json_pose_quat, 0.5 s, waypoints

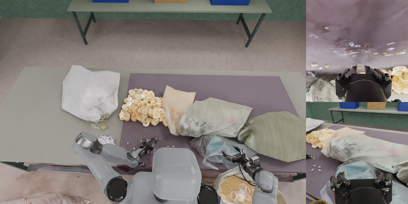R 295 -444 225, 74 31 -60, 39 -92 0, 88. L 429 38 15, 70 -51 -50, 59 80 0, 23. Camera -83 27 1350, 55 3 -84, 3 -100 -1
{"right": {"position": [0.295, -0.444, 0.225], "rotation": [0.087, -0.876, -0.179, -0.440], "gripper": 0.088}, "left": {"position": [0.429, 0.038, 0.015], "rotation": [0.476, 0.272, 0.822, -0.155], "gripper": 0.023}}

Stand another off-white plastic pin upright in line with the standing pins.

{"left": {"position": [0.416, 0.025, 0.049], "rotation": [0.435, 0.328, 0.824, -0.155], "gripper": 0.017}}
